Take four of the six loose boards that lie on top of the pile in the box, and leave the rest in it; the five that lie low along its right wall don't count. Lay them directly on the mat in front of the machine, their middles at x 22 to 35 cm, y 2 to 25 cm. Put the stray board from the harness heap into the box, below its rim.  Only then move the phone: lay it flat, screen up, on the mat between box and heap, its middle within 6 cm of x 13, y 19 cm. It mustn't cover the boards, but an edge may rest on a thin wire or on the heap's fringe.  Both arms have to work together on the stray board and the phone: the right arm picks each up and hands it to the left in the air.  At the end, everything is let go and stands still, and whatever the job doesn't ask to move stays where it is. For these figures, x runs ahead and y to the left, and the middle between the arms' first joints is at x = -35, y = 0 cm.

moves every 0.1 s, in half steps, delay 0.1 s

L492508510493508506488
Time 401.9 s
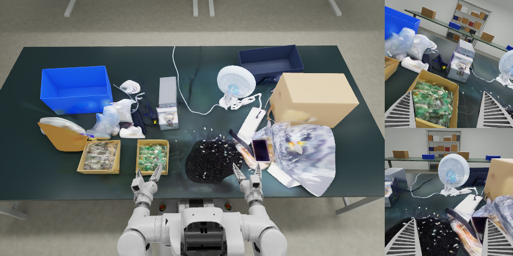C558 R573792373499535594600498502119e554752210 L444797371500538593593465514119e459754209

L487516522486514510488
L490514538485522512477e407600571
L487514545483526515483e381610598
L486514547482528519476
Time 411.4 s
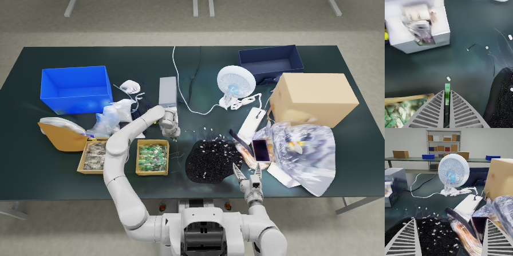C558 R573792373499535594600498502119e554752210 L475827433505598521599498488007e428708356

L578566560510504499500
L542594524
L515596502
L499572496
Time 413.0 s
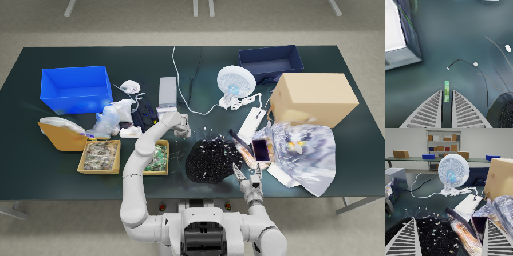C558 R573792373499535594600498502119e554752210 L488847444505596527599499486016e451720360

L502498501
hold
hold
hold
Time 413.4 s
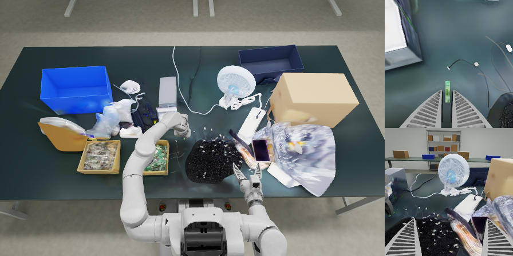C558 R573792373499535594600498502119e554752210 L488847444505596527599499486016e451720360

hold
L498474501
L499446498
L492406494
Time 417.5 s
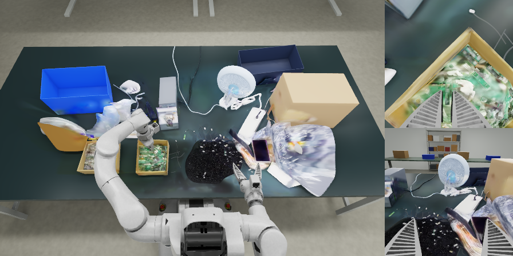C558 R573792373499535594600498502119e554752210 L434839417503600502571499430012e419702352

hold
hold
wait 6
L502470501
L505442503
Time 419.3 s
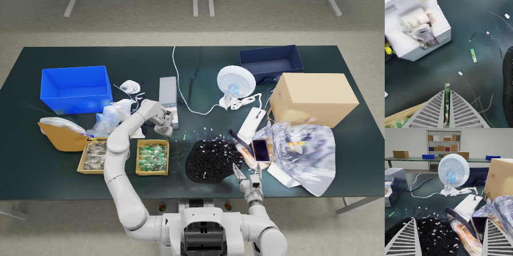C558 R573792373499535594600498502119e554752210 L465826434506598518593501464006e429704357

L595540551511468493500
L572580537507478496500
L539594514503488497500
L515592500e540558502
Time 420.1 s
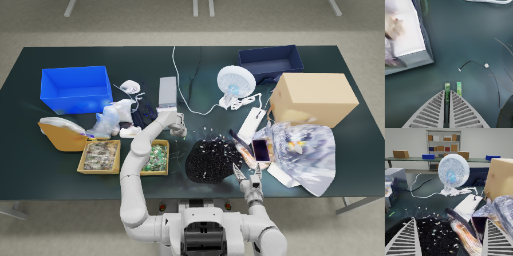C558 R573792373499535594600498502119e554752210 L482846445506596527599498486008e447720360

L499502496499500502508
L496502493
L496504493e489502499
L498504494
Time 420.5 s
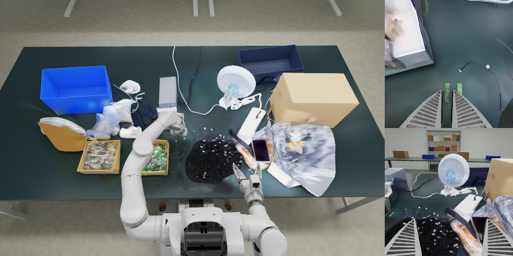C558 R573792373499535594600498502119e554752210 L483846446505596527599499486017e449720360

L494506493
hold
L502498499
hold
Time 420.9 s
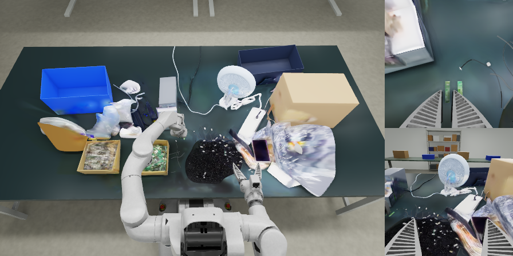C558 R573792373499535594600498502119e554752210 L482847445504596526599499486017e449721360

hold
hold
hold
hold
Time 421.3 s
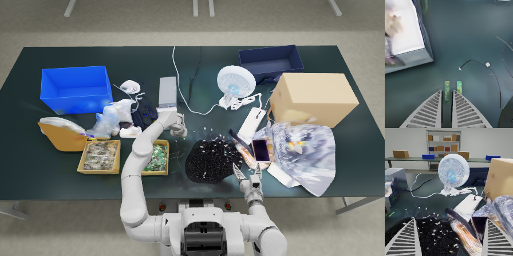C558 R573792373499535594600498502119e554752210 L482847445505596526599499486017e447720360

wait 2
L500470500
L501440498
L491402488
L475380478498498499500
L438414448490492501500
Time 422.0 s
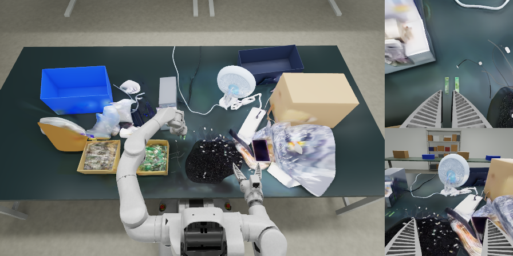C558 R573792373499535594600498502119e554752210 L481834442504597525599499486017e438716359

L413456422484486500500
L399484409480484501500
L397488410480484501500
L403502410482486501500
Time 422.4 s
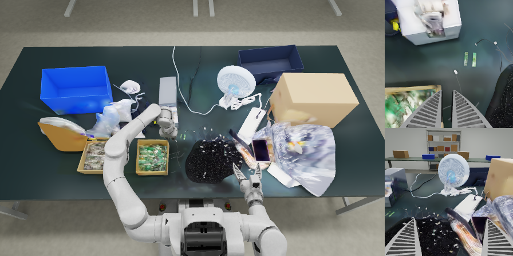C558 R573792373499535594600498502119e554752210 L465826425502599513600499495017e422710354

L407512415482486501500
L444526455490490501500e475482484
L479534491
L500518506
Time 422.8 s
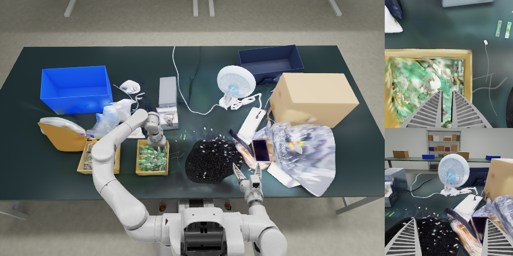C558 R573792373499535594600498502119e554752210 L450831410500600502600500502017e412708349

L503508503
L503502503
hold
hold
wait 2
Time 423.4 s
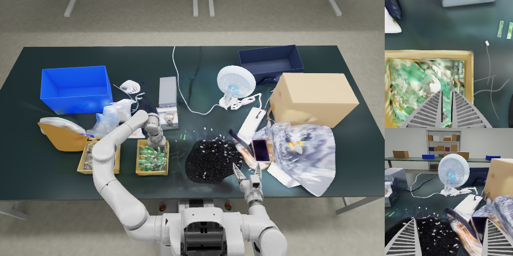C558 R573792373499535594600498502119e554752210 L450832411500600503600500502017e413708350

hold
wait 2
L502512499
L502524499
L499524498
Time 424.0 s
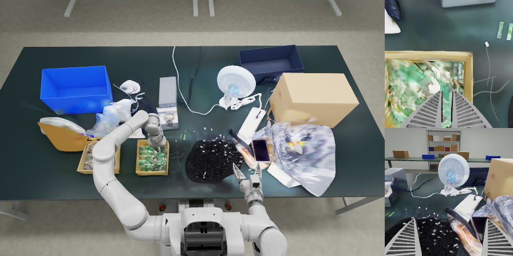C558 R573792373499535594600498502119e554752210 L451834411501600503600499502017e413709350

L499518498e512484507
L499512498e515476508
L504492514
L505494509
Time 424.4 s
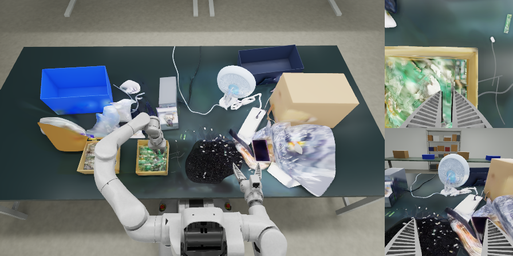C558 R573792373499535594600498502119e554752210 L450838410500600502600500502017e415708351

L501498504
Le509482504
Le509482502
L502492506
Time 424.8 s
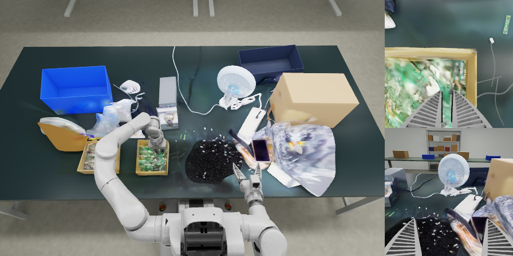C558 R573792373499535594600498502119e554752210 L450839410501600502600499502017e416706352

L501496504
hold
hold
hold
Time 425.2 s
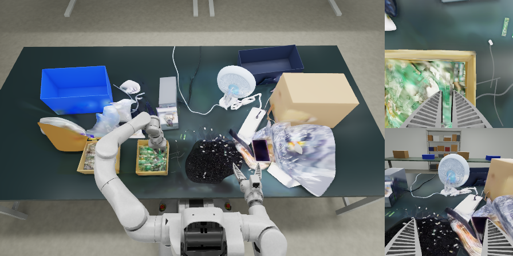C558 R573792373499535594600498502119e554752210 L450838411500600503600500502017e417706352

hold
hold
hold
hold
L502498499500498500490
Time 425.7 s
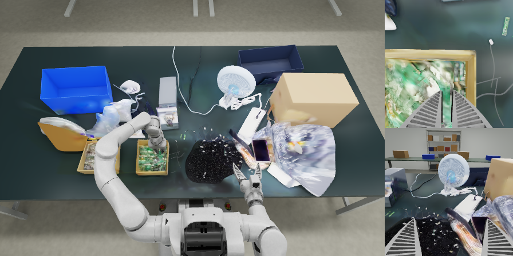C558 R573792373499535594600498502119e554752210 L450838411500600503600500502017e417706352

L502498499500498500490
hold
hold
hold
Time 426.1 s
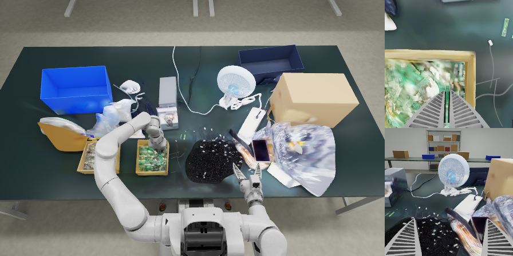C558 R573792373499535594600498502119e554752210 L451838411500600503600499503006e417705352

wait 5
L498500501500500500512
L498500501500500500512
L500500500500500500508
hold
hold
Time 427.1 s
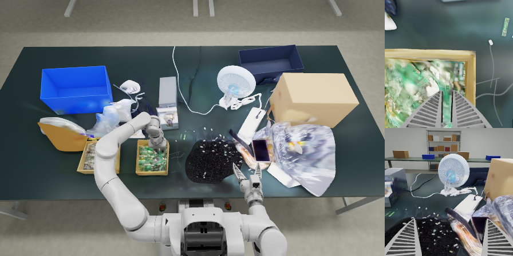C558 R573792373499535594600498502119e554752210 L451838411500600503600499503016e417705352

hold
hold
L500502500
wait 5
L500504500
L500506500
L500504500
hold
hold
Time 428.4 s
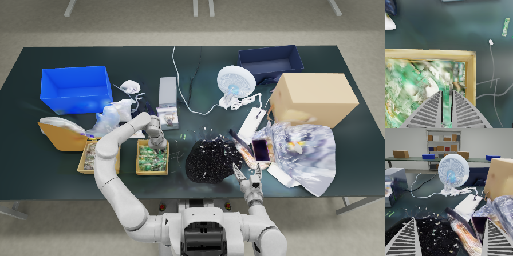C558 R573792373499535594600498502119e554752210 L451838411501600503600499503016e417706352

hold
L500502500500500500490
L500502500500500500490
hold
hold
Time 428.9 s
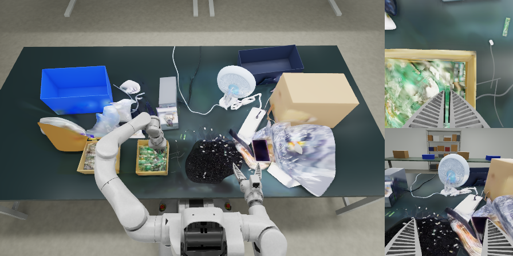C558 R573792373499535594600498502119e554752210 L451838411500600503600499503007e417706352

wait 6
L500474500
L502450501
L537434523506506498500
L572434543510512499500
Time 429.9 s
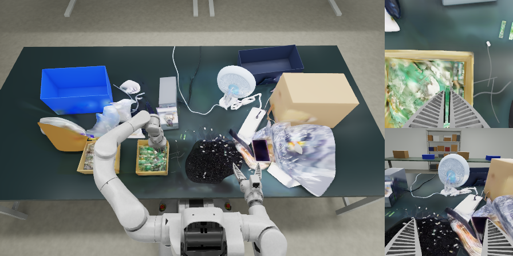C558 R573792373499535594600498502119e554752210 L452833412500600503600500503007e418703352

L601458553510514499500e574468528
L610482562512514499500e592484533
L616490568514518498500
L613500567514518498500
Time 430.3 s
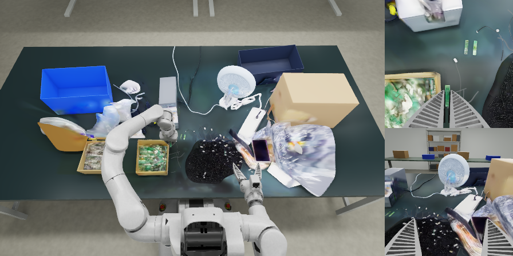C558 R573792373499535594600498502119e554752210 L471827423502599511600499494007e430700356

L586548541506512500500
L556586522502508501500
L528594503
L511584495
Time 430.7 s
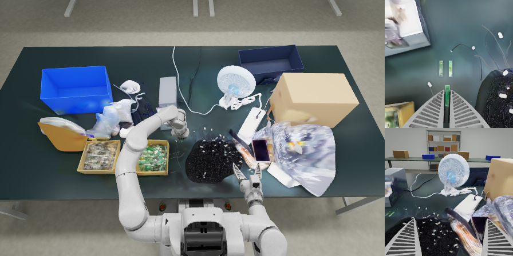C558 R573792373499535594600498502119e554752210 L485836433503598517599499486007e446707360

L501558498
L501540496
L501518498500500500511
L499506498500500500511
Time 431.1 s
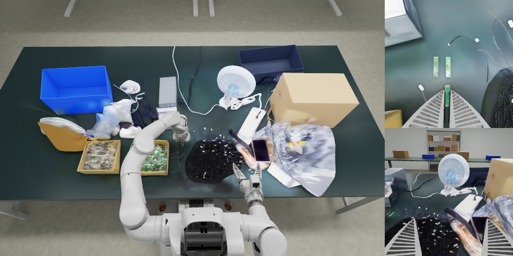C558 R573792373499535594600498502119e554752210 L486847432503599517599499486009e452714361

L498500501500500500507
hold
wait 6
L499476498
L499452496
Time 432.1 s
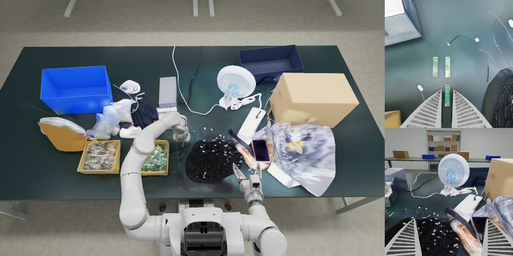C558 R573792373499535594600498502119e554752210 L486847432503599517599499486016e451714361

L498412494
L494384491
L459404472498484499500
L429438451493466498500
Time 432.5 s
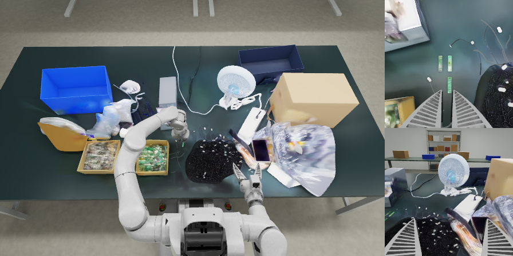C558 R573792373499535594600498502119e554752210 L484832428502599515599500488016e441705359

L407468440493458498500
L402482437493458498500
L403488433491458498500
L403488433491458498500
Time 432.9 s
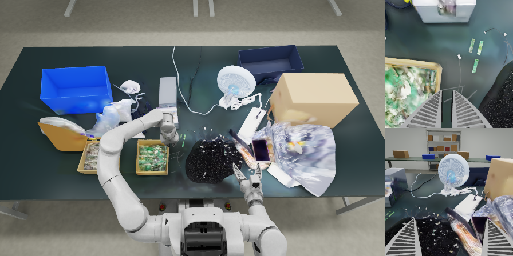C558 R573792373499535594600498502119e554752210 L466826415499600509599499515016e421698353

L411496439493460496500
L418502443493460496500e441480452
L449516464496476499500e475484478
L485518500502492499500
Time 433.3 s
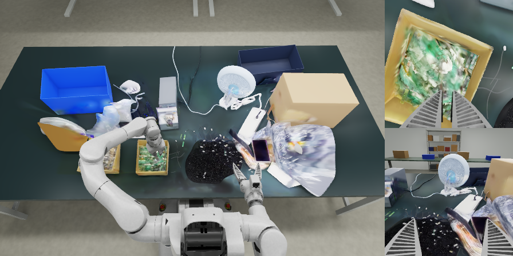C558 R573792373499535594600498502119e554752210 L448828401499600502592500540016e407696344

L499514504
L500506500
hold
hold
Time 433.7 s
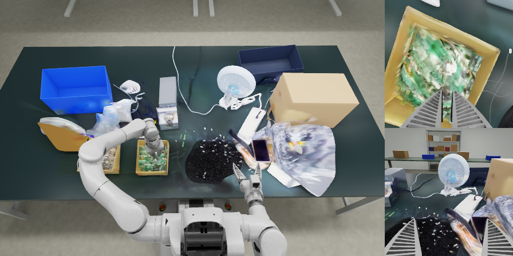C558 R573792373499535594600498502119e554752210 L447830401499600502591500542016e407696344

L502512501
L502524501
L500524500
L500518500
L500512500
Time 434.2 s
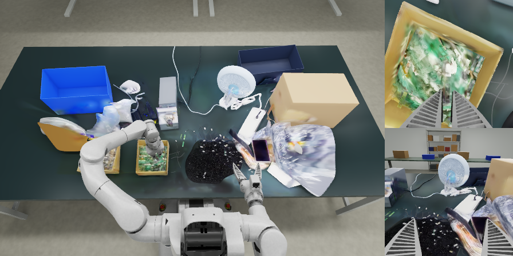C558 R573792373499535594600498502119e554752210 L447834401499600503591500542016e408698344

L500508500e512488505
L501504502e512486507
L505492511
L504496507
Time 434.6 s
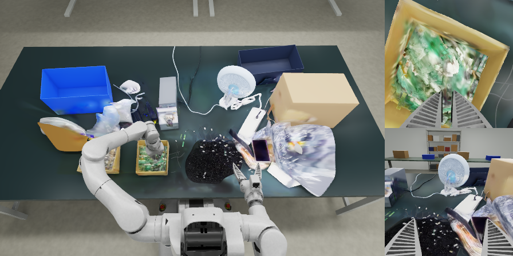C558 R573792373499535594600498502119e554752210 L447836400499600502591500541017e409697345

L503498503
L502498501
L502498501
L502498501
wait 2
L502498499500502500490
L502500499500502500490
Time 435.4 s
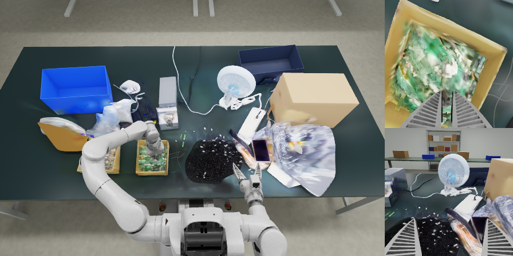C558 R573792373499535594600498502119e554752210 L447836401499600503591500542013e409697346

hold
hold
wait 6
R495516518492496500490 L503472503
R489532536484490502490 L506446507
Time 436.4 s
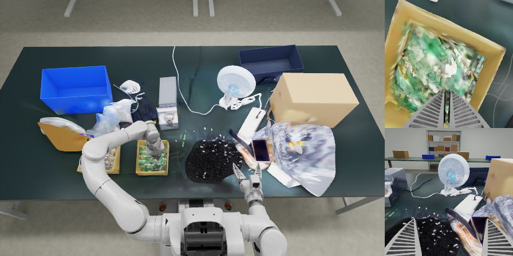C558 R573793373498536593600498502115e555755213 L447835401499600503591500541007e410696346

R482534555480486503481 L542446540506518498500
R478536564480484503486 L573460570510536499500
R477536570478482502478 L591480583511544501500
R480540574476482502484 L597498584511546501500
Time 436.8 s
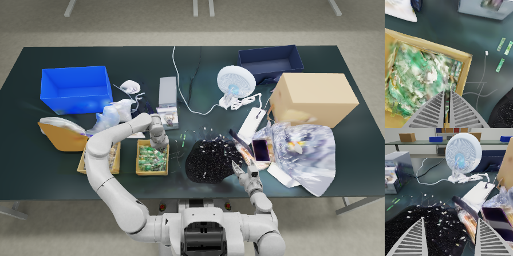C558 R569803382489551585599502512088e563777232 L457826411500600508597498526007e417693349

R488524561484488500487 L599508583511548501500
R494510545492492500495 L600510581509548502500
R494514533490494501491 L578548560507536502500
R500520529487494499494e629490573 L556584539502522501500
